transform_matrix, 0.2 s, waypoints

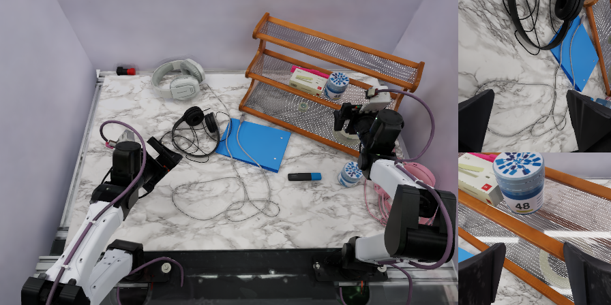R 429 -332 184, 98 9 -19, 8 -100 -3, 69. L 270 214 139, 77 -23 -60, 31 -69 66, 89. Camera -160 37 961, 50 0 -87, 0 -100 0
right matrix: 0.192 0.083 0.978 0.429 -0.011 -0.996 0.087 -0.332 0.981 -0.028 -0.191 0.184; gripper: 0.069
left matrix: 0.563 0.311 0.766 0.270 0.691 -0.686 -0.229 0.214 0.454 0.658 -0.601 0.139; gripper: 0.089

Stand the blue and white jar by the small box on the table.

right matrix: 0.121 0.128 0.984 0.444 0.022 -0.992 0.126 -0.326 0.992 0.007 -0.123 0.206
left matrix: 0.562 0.310 0.766 0.270 0.691 -0.686 -0.229 0.214 0.455 0.658 -0.600 0.139
